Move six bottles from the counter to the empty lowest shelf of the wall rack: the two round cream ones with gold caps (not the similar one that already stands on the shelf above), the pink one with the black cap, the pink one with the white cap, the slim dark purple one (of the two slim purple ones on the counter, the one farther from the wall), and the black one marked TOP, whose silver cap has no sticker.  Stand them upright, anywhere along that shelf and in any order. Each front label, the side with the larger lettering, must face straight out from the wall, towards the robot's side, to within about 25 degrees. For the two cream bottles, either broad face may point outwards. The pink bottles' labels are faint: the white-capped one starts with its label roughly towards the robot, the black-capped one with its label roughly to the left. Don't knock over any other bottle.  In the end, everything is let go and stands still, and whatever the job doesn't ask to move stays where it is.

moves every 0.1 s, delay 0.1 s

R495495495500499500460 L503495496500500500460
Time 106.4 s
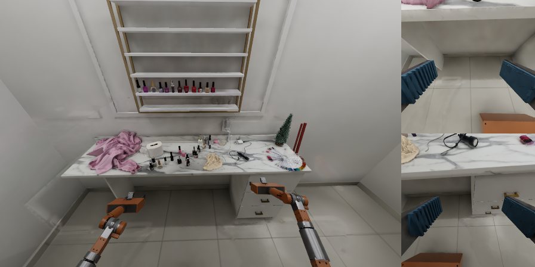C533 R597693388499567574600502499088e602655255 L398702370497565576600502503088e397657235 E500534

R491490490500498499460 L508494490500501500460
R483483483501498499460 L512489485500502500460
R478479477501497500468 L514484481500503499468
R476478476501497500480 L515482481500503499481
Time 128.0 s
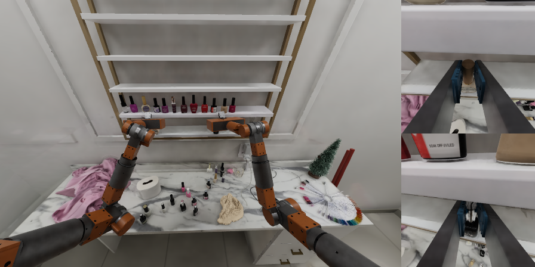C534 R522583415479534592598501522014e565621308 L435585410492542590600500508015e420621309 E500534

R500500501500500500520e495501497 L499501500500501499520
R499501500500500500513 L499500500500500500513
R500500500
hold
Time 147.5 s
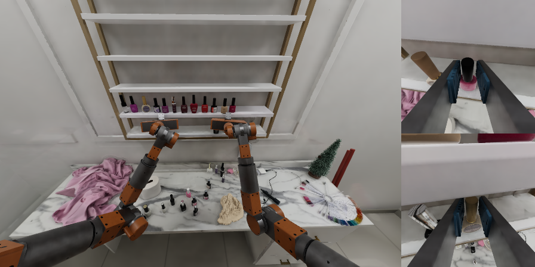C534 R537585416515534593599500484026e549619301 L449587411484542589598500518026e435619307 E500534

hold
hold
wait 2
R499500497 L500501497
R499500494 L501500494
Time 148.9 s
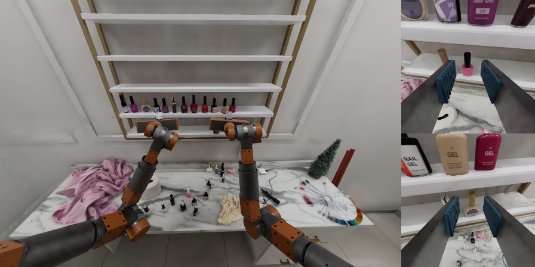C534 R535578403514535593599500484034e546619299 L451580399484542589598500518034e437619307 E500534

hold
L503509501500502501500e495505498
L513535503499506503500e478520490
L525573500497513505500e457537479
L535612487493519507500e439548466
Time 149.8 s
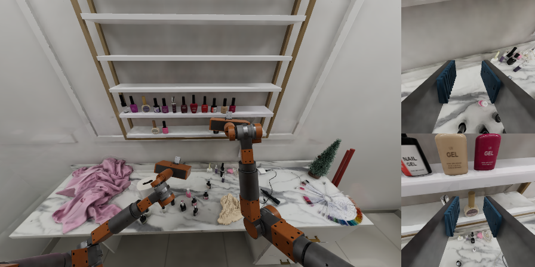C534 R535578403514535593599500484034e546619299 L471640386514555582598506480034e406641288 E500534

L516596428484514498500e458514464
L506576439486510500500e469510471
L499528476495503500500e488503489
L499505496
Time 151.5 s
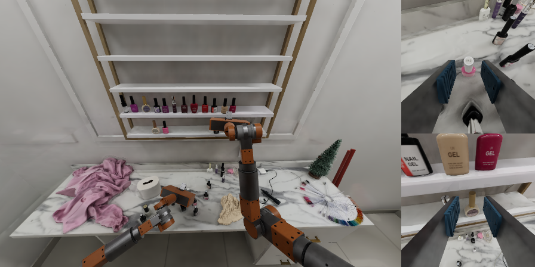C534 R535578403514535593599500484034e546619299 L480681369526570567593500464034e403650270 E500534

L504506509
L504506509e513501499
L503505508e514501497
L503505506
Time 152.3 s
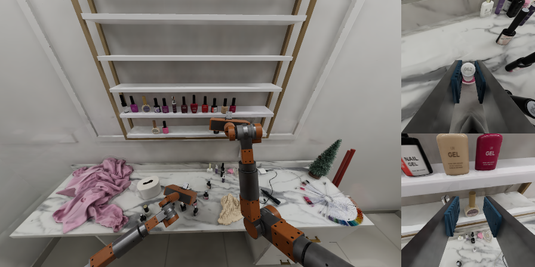C534 R535578403514535593599500484034e546619299 L482686374525571566593500464015e408650271 E500534

L500500500500500500494
L500500500500500500494
L501494502500502500490
L503489503500504500490
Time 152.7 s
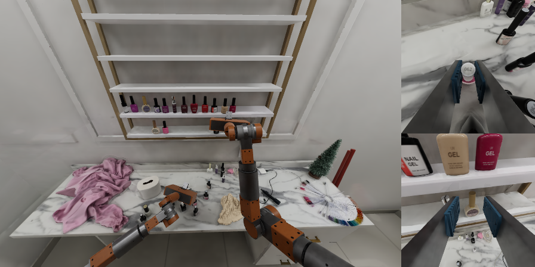C534 R535578403514535593599500484034e546619299 L482686374526571566593500464015e408649271 E500534

L505490506500506500490
L507492509500506500490
L508495510500506500490e501495511
L509498510500507500490e501495511
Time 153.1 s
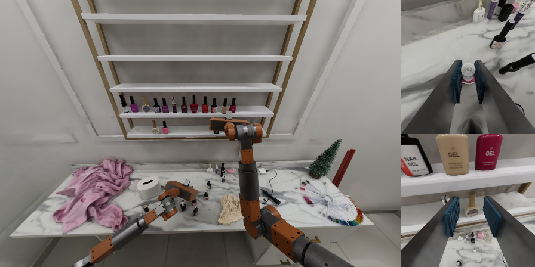C534 R535578403514535593599500484034e546619299 L485682376531571563590500456015e406647276 E500534

L508501510500507500490
L508503511501507500490
L506506509501506500490
L503509505500505501490
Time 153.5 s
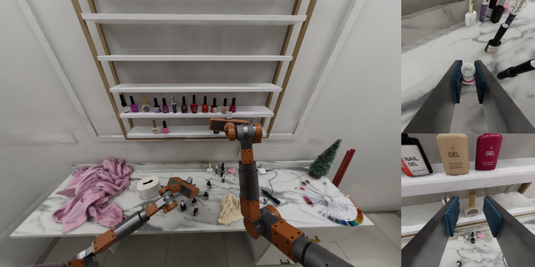C534 R535578403514535593599500484034e546619299 L489683380538571560584499446015e406645281 E500534

L501508503
L500505502e506503495
L500503500500500500520e506503494
L501501499500499499520
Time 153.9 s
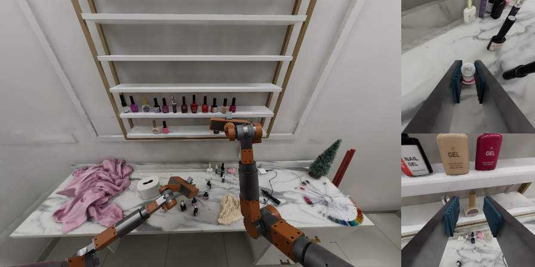C534 R535578403514535593599500484034e546619299 L488685382540571558582501443018e405644282 E500534

L500500500500500500513
hold
hold
hold
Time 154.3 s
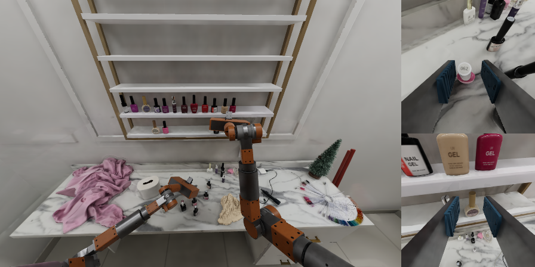C534 R535578403514535593599500484034e546619299 L489685382540571559582500443034e406644282 E500534

hold
L497486495
L494472491
L492463489
L490459487
L495475493
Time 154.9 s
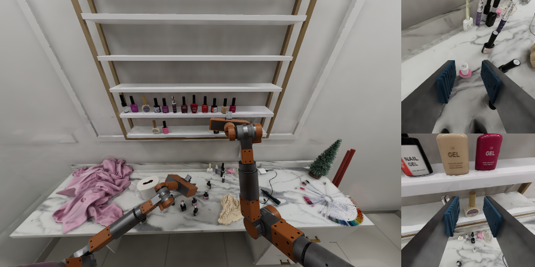C534 R535578403514535593599500484034e546619299 L487673377540571558582500443034e403644282 E500534

L500494499
hold
hold
hold
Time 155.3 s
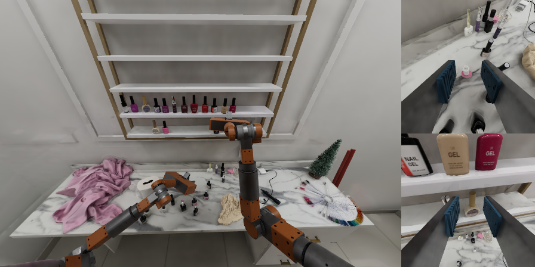C534 R535578403514535593599500484034e546619299 L486668377540570559582501443034e402643283 E500534

L499502501501500499500e498501497
L498504502503500497500e492504492
L496507502506501495500e485506486
L494510501508502493500e479508479
L491511498509502492500e476508476
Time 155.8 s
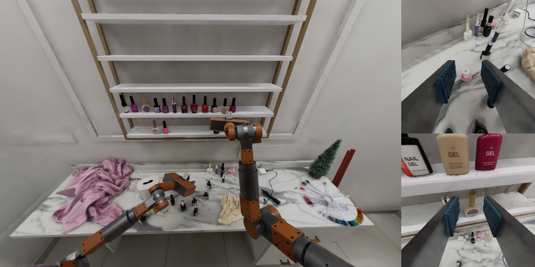C534 R535578403514535593599500484034e546619299 L486669378544565562581500442034e399645280 E500534

L491509494510503492500e474507474
L492508489509505493500e475505475
L493507487508505494500e478503478
L494506488506504496500e482502482
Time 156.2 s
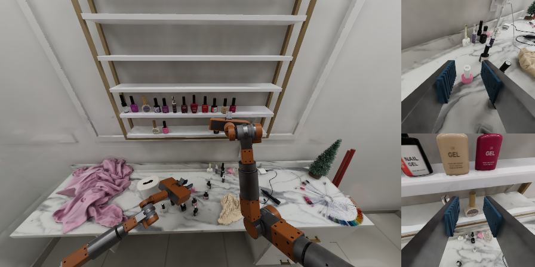C534 R535578403514535593599500484034e546619299 L483672375556547568578499437034e388648268 E500534

L496504491503502498500e489501489
L498502496e496500495
hold
hold
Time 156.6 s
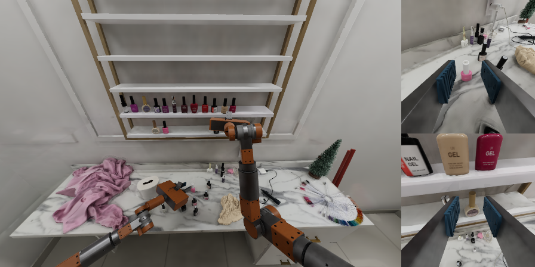C534 R535578403514535593599500484034e546619299 L481673372559542569576500435034e383648264 E500534

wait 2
R502512500500501500500e505509495
R508542497501502499500e519530482
R512575490501502498500e535551464
R510594480e543557451
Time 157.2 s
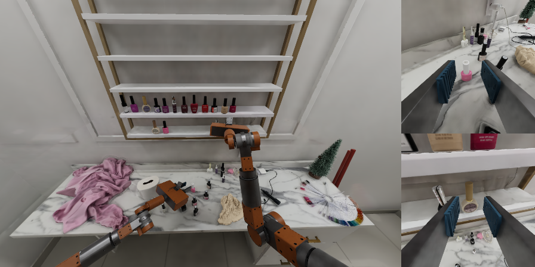C534 R537589402517532593598501482034e551627293 L481673372559542569576500435034e383648264 E500534

R505592473499498498500e541549447
R501565477498497498500e528531461
R502527489e511511484
R501504498
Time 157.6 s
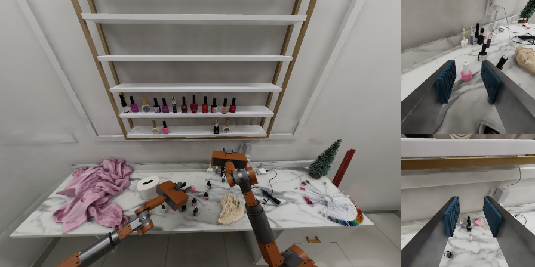C534 R539621393515534593599498484034e566644276 L481673372559542569576500435034e383648264 E500534

hold
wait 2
R499514502e505503496
R496550504499497500500e521511487
R497591500496494500500e537518475
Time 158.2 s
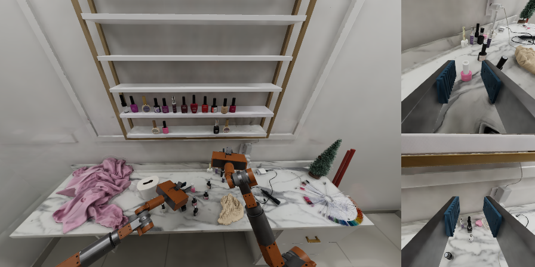C534 R538622394515532593599499484034e566645276 L481673372559542569576500435034e383648264 E500534

R503617490493494501500e545519468
R509614481492494502500e543515469
R510578481494496501500e530509478
R506533490497499500500e512503491
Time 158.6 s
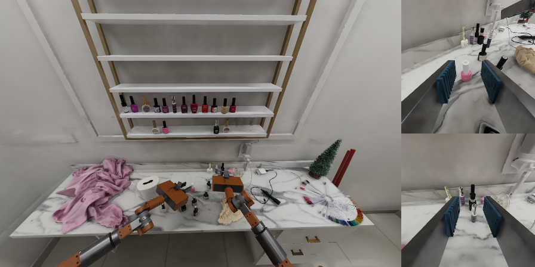C534 R539670389505541591600501494034e584652264 L481673372559542569576500435034e383648264 E500534

R501505498
hold
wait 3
R501503505
R502506509
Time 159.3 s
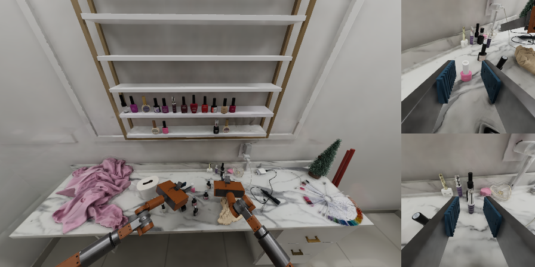C534 R540674388504543590600501495034e587653262 L481673372559542569576500435034e383648264 E500534

R502506509 L501503504
R501505509 L502507508500501500500
R501506510 L504508509
R501506510 L504508509500501500500
